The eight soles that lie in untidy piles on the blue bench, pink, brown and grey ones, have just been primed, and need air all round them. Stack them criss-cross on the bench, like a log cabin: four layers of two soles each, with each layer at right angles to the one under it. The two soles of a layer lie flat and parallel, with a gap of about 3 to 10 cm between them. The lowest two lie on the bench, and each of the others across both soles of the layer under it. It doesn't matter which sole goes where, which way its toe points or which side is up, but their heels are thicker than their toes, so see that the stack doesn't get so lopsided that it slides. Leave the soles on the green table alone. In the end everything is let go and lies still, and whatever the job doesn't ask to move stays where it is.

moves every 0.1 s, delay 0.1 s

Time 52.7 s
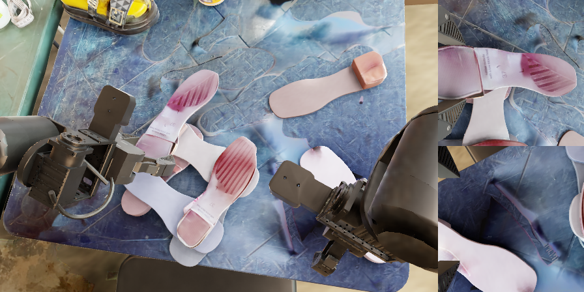C570 R536659260501600498561501580108e584556219 L444656297509593535587510451077e352597263

R532506491499521499500 L484500468501503502490
R530510493499520500500 L485504469500503502490
R526512493498517500500 L488507472
R518510495498512500500 L491507479500501501490
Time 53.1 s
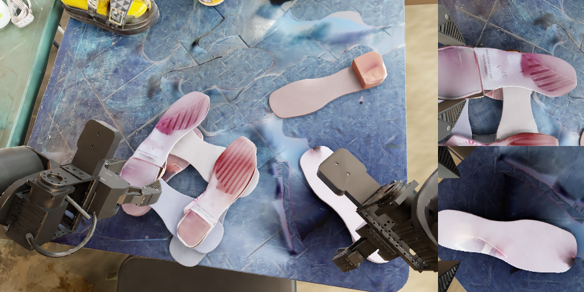C570 R548663258501600497580501560108e585551212 L438656286508593537585513448076e346595260

R510513497499508500500 L495509488e495494500
R505515498500506500500 L498511493e497492504
R503514496499504500500 L497510497
R502511497 L498508497
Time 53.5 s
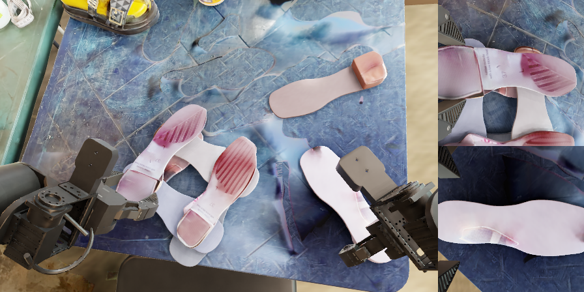C570 R551668258501600497585501553108e585552211 L437660282508593537584514448076e344594258

R501509498499502500500 L499507498
R501509498 L499508497
R501508498499502500500 L499508497e500496503
R501508499500503500500 L499507497e500495504
